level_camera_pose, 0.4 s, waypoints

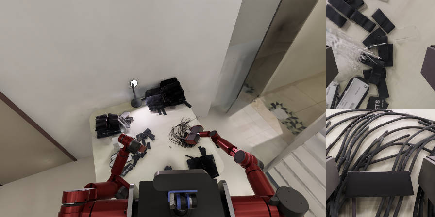R 143 1210 683, -64 68 37, 50 -1 87, 78. L -201 1102 537, 19 94 29, 83 0 -55, 78. Camera 1232, -2 78 62, 100 3 0
R536803421436568537550499587078 L450775384519594529583500445078

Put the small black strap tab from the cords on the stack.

R536802421437568536550500587058 L450775384519594529583500445077
